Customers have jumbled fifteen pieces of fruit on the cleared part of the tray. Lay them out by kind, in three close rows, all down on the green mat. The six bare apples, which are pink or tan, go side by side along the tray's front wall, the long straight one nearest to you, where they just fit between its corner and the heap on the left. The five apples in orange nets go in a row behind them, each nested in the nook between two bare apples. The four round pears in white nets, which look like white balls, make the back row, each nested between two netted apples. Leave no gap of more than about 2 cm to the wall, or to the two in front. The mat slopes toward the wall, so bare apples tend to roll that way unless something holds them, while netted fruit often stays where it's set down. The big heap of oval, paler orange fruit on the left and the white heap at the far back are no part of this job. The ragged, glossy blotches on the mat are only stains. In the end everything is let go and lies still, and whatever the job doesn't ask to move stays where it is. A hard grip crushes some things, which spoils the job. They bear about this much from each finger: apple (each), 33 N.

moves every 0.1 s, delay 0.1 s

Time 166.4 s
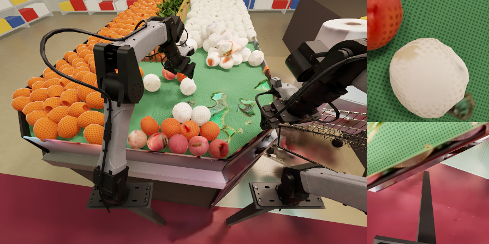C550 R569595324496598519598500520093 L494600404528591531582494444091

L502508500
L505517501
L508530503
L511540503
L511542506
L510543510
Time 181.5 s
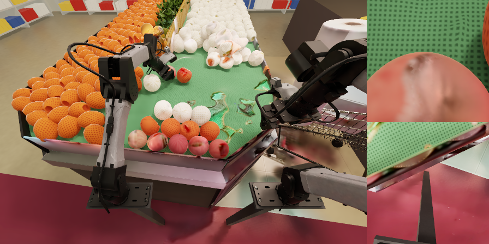C550 R569595324496598519598500520094 L472618439537576553563522425092

hold
hold
hold
hold
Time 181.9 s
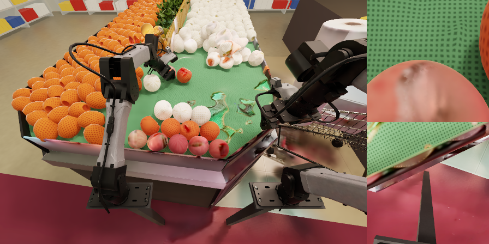C550 R569595324496598519598500520094 L473618439537576554563522425092

L499500500500499500495
L499500500500499500495
L499500499500500500492
L499501499500500500492
L499500499500500500492
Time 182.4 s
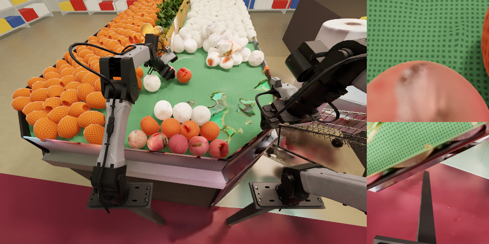C550 R569595324496598519598500520094 L472618439537576554563522426085

L499501499500500500492
L499501499500500500495
L499501498499500500495
L499485497501500499506
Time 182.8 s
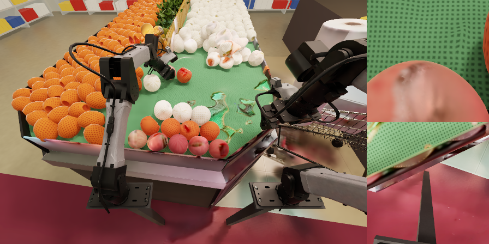C550 R569595324496598519598500520094 L472618440537575555563523426084

L499468495502500499500
L498446491504500499500
L496423486505500499500
L492401474506500499500
L488383465508500500500
